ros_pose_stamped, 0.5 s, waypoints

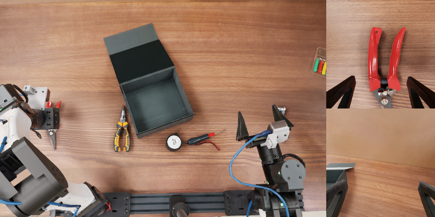R 239 -217 203, 98 17 2, 17 -98 6, 95. L 274 427 38, 25 1 -97, 2 -100 -1, 70. Camera 30 57 935, 29 -2 -96, -2 -100 1
right_pose: {position: {x: 0.2392, y: -0.2166, z: 0.2029}, orientation: {x: -0.696, y: -0.081, z: -0.712, w: 0.043}}
right_gripper: {position: 0.0946}
left_pose: {position: {x: 0.2738, y: 0.4273, z: 0.0384}, orientation: {x: -0.992, y: -0.011, z: -0.128, w: 0.005}}
left_gripper: {position: 0.0702}

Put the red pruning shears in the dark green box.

left_pose: {position: {x: 0.2703, y: 0.4244, z: 0.0341}, orientation: {x: -0.992, y: -0.012, z: -0.123, w: -0.002}}
left_gripper: {position: 0.0688}
